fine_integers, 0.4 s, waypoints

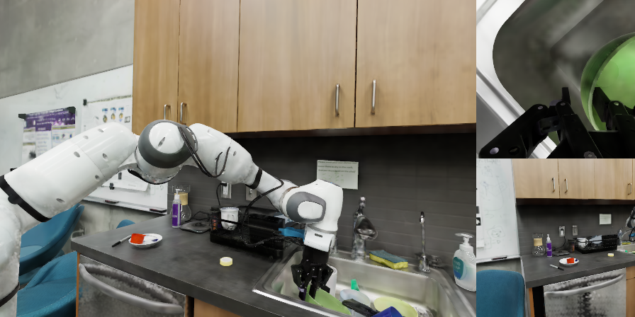R 558 -443 117, -3 17 -99, 70 -70 -14, 29. Camera -162 -544 517, 91 42 0, 42 -91 2
55790,-44319,11710,-27488,-11316,-607,2858

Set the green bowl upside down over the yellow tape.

56192,-44679,9423,-27572,-11583,-783,2791
